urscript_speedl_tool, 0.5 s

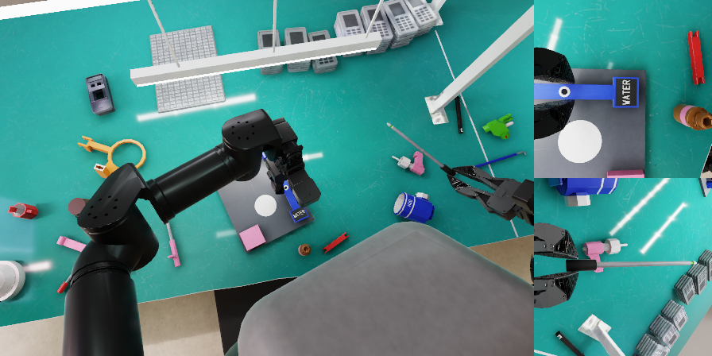R 500 777 231, -44 63 64, 58 -34 74, 16. L 55 826 202, 9 98 -18, -90 0 -44, 19. Camera 861, 0 96 27, 100 0 0

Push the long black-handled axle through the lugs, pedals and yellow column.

speedl(in_tool([0.060, 0.051, 0.201, -0.16, 0.11, -0.45]), a=5) # right
rq_move(255) # right
speedl(in_tool([0.000, 0.000, 0.000, 0.00, 0.00, 0.00]), a=5) # left
rq_move(255) # left
